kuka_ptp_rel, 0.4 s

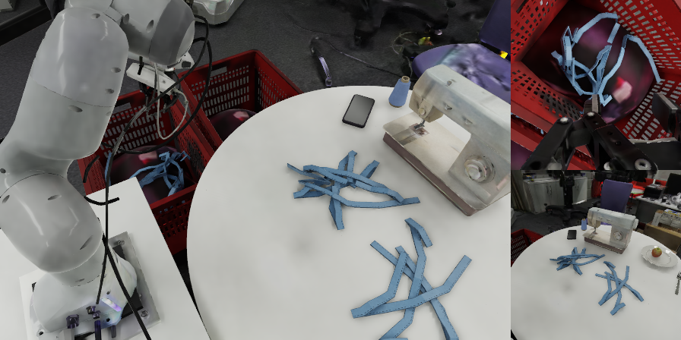R joints 18 41 37 -111 -11 139 15, 304 515 79, -29 11 -95, -63 72 28, 56. Camera 144 -432 843, 31 55 -77, 87 -49 0

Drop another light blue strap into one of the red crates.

PTP_REL {A1 -12.00, A2 -12.66, A3 0.75, A4 -14.06, A5 7.68, A6 3.34, A7 -7.65}
GRIP(56.2)
